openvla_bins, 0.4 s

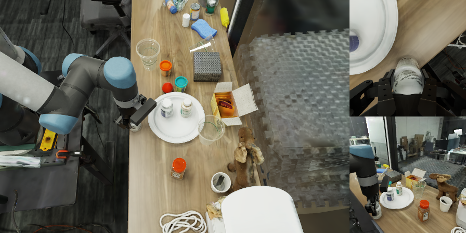R -149 13 853, -3 45 89, -62 69 -37, 43. Camera 827, 3 -45 -89

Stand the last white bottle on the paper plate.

128 111 93 128 128 128 10
